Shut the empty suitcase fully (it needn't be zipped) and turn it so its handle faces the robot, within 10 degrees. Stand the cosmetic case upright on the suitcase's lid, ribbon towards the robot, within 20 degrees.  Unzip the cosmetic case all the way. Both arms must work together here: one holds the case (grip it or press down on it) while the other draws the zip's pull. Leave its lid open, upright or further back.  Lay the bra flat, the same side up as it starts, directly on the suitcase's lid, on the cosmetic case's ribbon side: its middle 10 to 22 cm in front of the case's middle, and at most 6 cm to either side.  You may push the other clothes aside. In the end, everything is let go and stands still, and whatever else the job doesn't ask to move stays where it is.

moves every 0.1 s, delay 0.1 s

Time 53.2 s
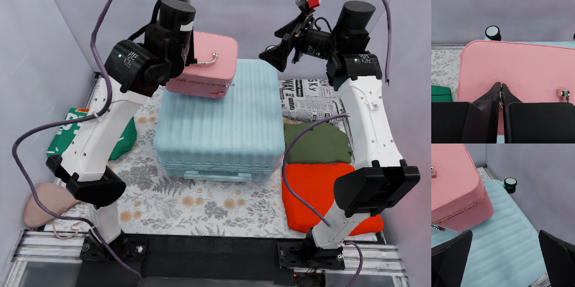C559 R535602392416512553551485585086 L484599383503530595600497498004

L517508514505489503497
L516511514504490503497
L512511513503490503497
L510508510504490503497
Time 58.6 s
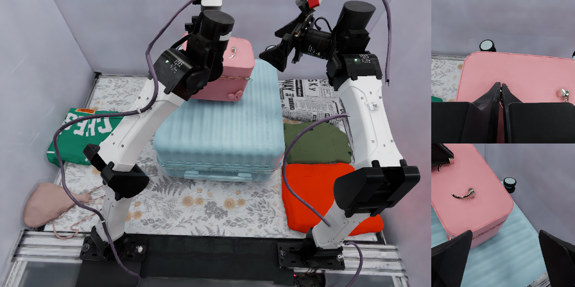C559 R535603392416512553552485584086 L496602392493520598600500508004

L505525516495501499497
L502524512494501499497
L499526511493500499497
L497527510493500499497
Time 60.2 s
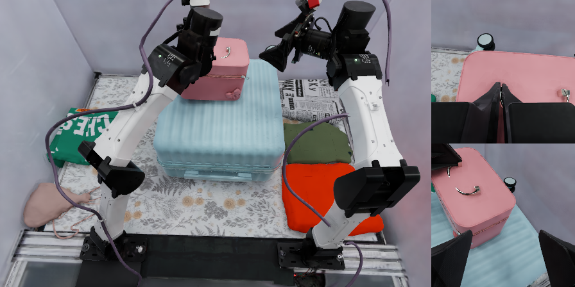C559 R535603392416512553552485584086 L492607396494527596600494507004

L504522503494501504497
L505520503495501504497
L506518504495501503497
L506517504496501503497
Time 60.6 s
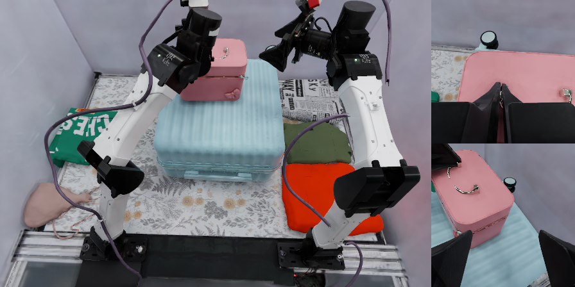C559 R535603392416512553552485584086 L491609396493528596600496509004

L506516503496501502497
L505512501497502502497
L505508499498502501497
L505508499498502501497
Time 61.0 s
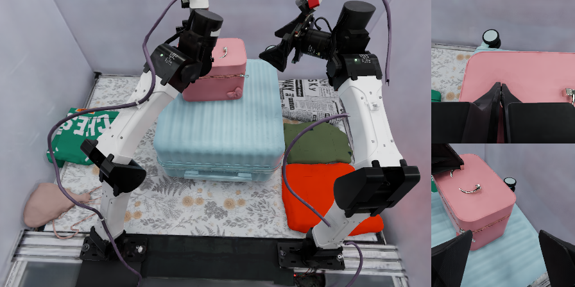C559 R535603392416512553552485584086 L490611397491529595599498510004

L505508499497502501497
L505508499497502501497
L505508499497502501497
L505508499497502501497
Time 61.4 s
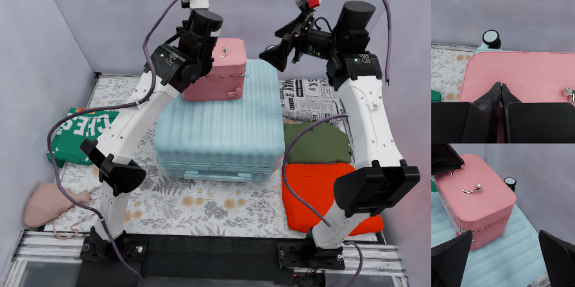C559 R535603392416512553552485584086 L490611398491529595599498510004

L505508499497502501497
L502504499498501500514
L500500499500500500507
L499500499500500500505
L498498499
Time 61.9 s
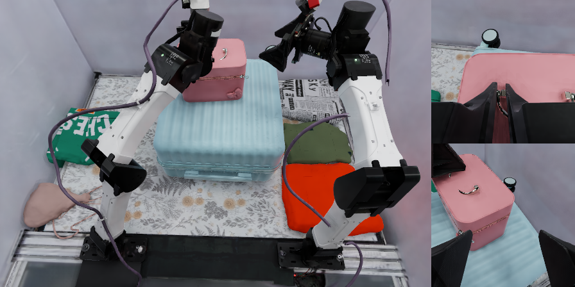C559 R535603392416512553552485584086 L491611398491529595599498510012

L498494491
L499490483501501501500
L500486475502500500500
L501484469503501499500
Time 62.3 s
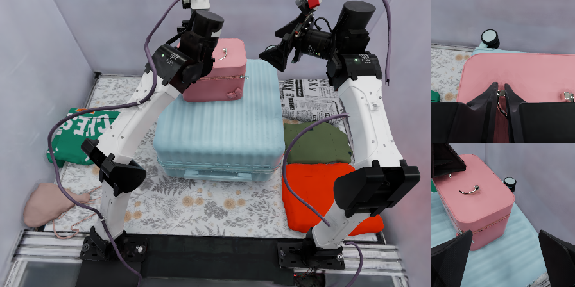C559 R535603392416512553552485584086 L491611397491529595599497510010

L503483465505500494500
L505483463508499489500
L507483463511498483508
L509484466514497478508
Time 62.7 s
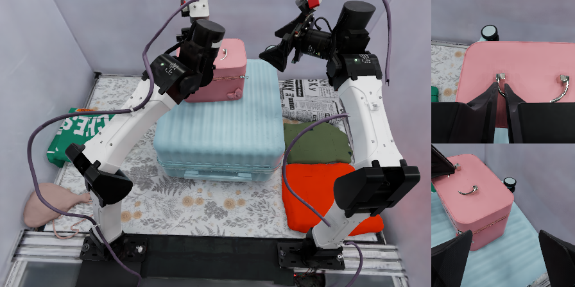C559 R535603392416512553552485584086 L492611390492527596599494510010

L509485469515495475511
L506486472516494473505
L507487473516493473508
L507490473515493473505
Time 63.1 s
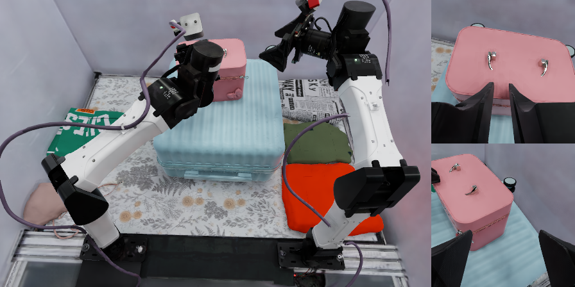C559 R535603392416512553552485584086 L495610382494517598595472510021

L510493476514494473507
L511496479513495472500
L513500485512497472500
L516505488510498472500
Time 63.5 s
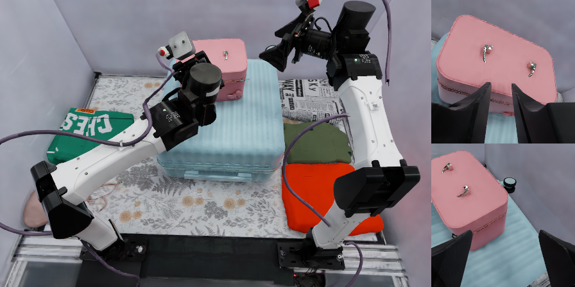C559 R535603392416512553552485584086 L498610375493507600586449510028

L513496494511498468500
L509484499513496464500
L509484501514496463500
L511487501513497464500
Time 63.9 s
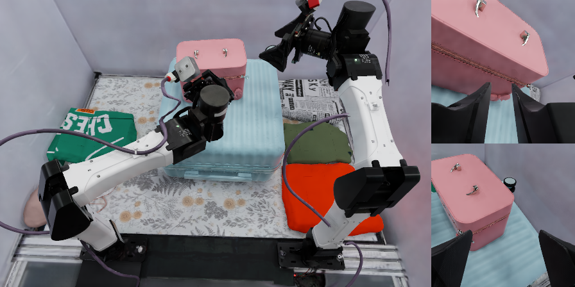C559 R535603392416512553552485584086 L505618373498505600573432506028

L512490500512497464500
L511488500512498464500
R486500495 L510485500512498464500
R472500490499501499500 L508485500512497465500
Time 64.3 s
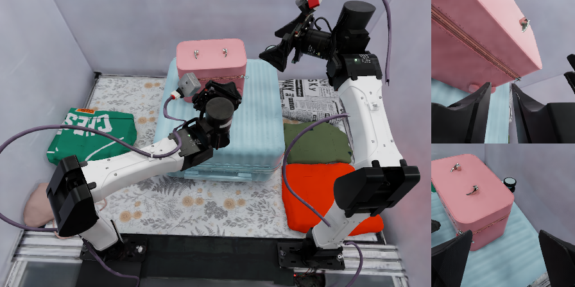C559 R535603392416512553552485584086 L512623373500501600553415501028

R470500489 L504482500511497470500
R465500486499504499500 L504483499510497471500
R468499485499507499500 L503483499510497471500
R477497488500508499500 L501482498509497474500
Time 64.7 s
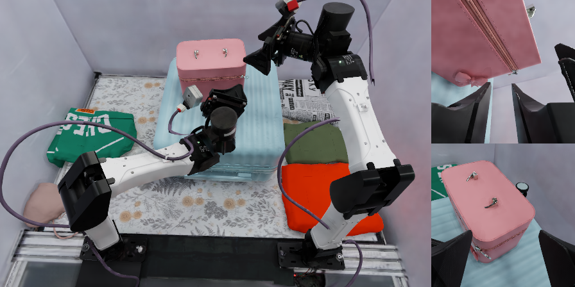C559 R523604388415514550548486586086 L517626374501497600532405496028

R474494488501508499500 L502486498509497474500
R471495488501508498500 L502488498509497473500
R476497491500508498500 L500485499508497475500
R474498490500508498500 L495484498507496481500
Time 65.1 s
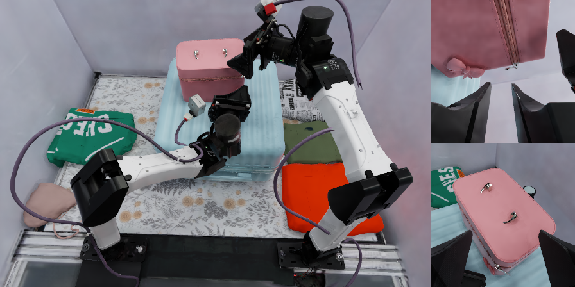C559 R512603384416515552550485585086 L521628374501492600514401492028

R473497489500508499500 L490479497505496486500
R478495492500509499500 L487476497505495489500
R475494492500508499500 L487477497504495491500
R472493494501508499500 L487479497503495493500
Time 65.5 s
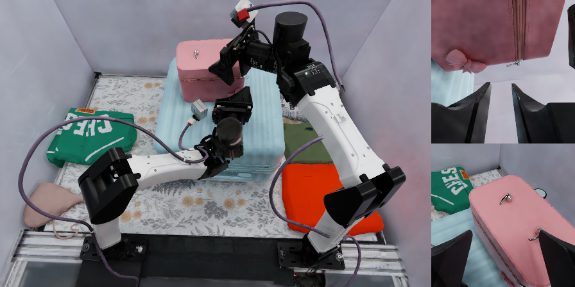C559 R501605380417518553552486584086 L522629374501491600505401490028

R479491498501508499500 L488480497503496494500
R478495508501507499500 L489482497503497495500
R481502517500507499500 L491483497503498495500
R483505522499507499500 L493485497502498496500
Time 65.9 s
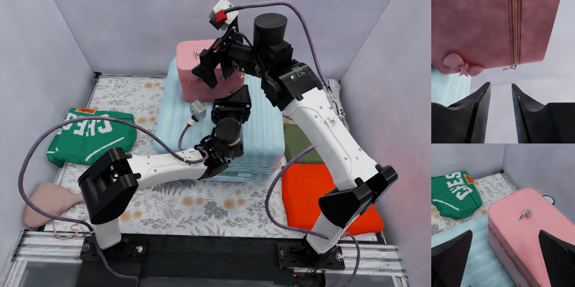C559 R491602377418517555553485584086 L521627374497489599502401489028

R489506517499506499500 L495488497
R491502513499505499500 L497492498
R492497510501504499500 L499496499
R492493511502503500500
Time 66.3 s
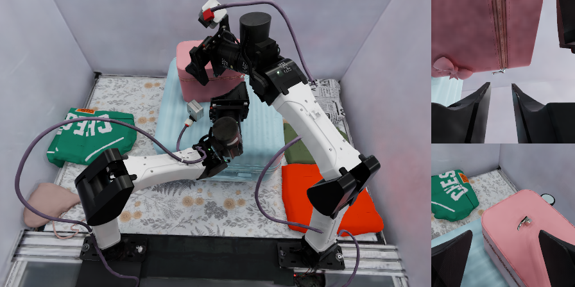C559 R487605382420520557555486582086 L519624374495488599499401488028

R492497511501503500500 L502502501
R493502511 L502502501
R494502511500503499500 L502502501
R494501510500503499500 L502502501
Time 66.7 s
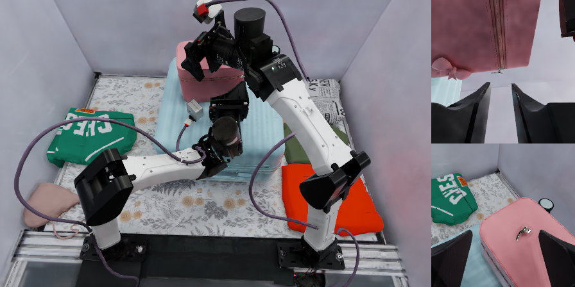C559 R484605384421520557556485582086 L519623373495488599498401488028

R494499509 L502502501
R496499507 L502502501
R498499505 L502502501
R500499504 L502502501
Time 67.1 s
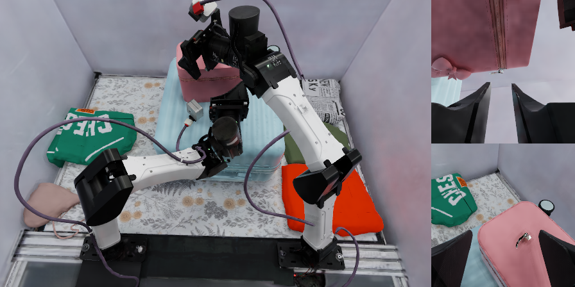C559 R482605386421521557556486582086 L519623373495488599498401488028

R501498504501503500500 L502502501
R501497504502503500500 L502502501
R501497504502502500500 L501501501
R500497503
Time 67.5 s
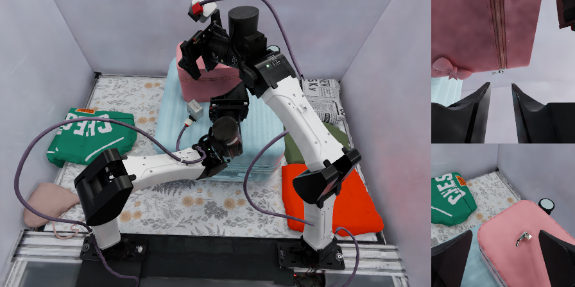C559 R483606386421521558556486581086 L519624374495488599499401488028

R500497503
R500498502
hold
hold
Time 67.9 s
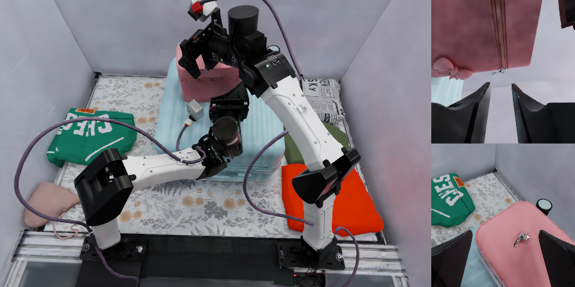C559 R483605387422521559557485581086 L519624374495488599499401488028

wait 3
R497501502
R494502503
R494502503
R493501503
R493500503500501500500
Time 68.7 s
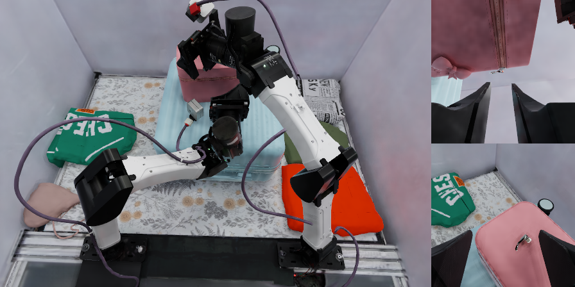C559 R481607387422522559557485581086 L519624374496488599499401488028

R495497503
R495498502
R496505502
R497506502
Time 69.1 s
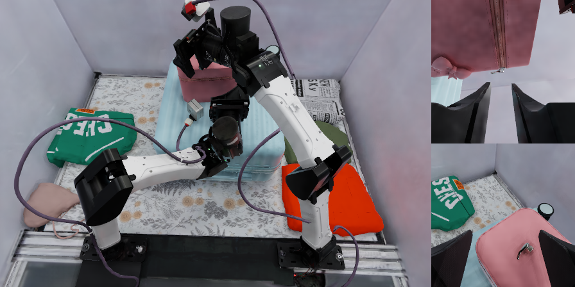C559 R479606389422520559557484580086 L519624374496488599499401488028

R497507502
R497508501498500498500
R498508500498500498500
R499510500498500498500
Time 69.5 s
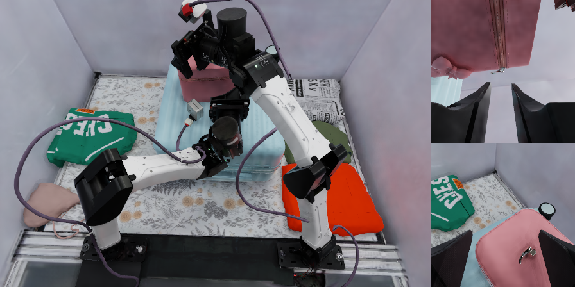C559 R477607389422520559557484580086 L519624374496488599499401488028

R501510499498500498500
R501512499497500497500
R501515500497500497500
R502514499497500497500
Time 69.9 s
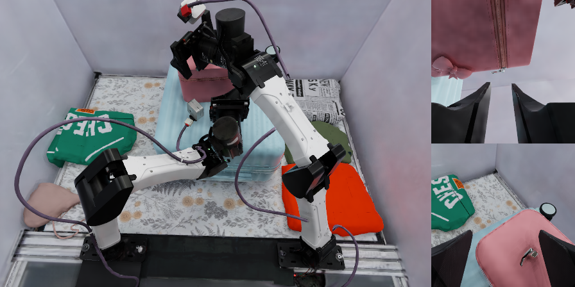C559 R477608390422521559557485581086 L519624374496488599499401488028

R502517500497501497500
R502518499497500497500
R502513499498500497500
R500500500500500500500
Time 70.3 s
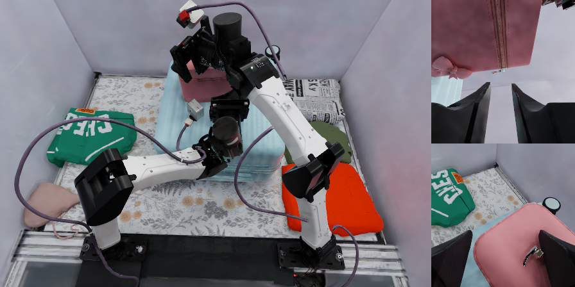C559 R477613390423524559557486581086 L519624374496488599499401488028

R500500500
hold
hold
R501502499499500500460
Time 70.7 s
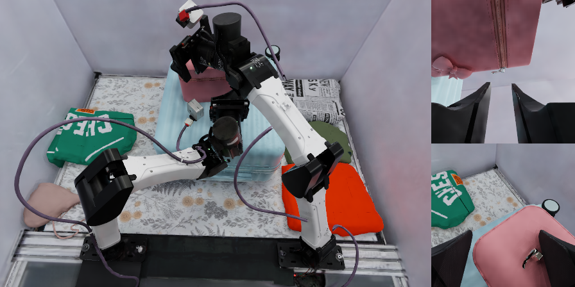C559 R476612391423523559557485581086 L519624374496488599499401488028

R501502499499500500460
R501501499499500500460
R501502499499500500460
R500502499499500500460
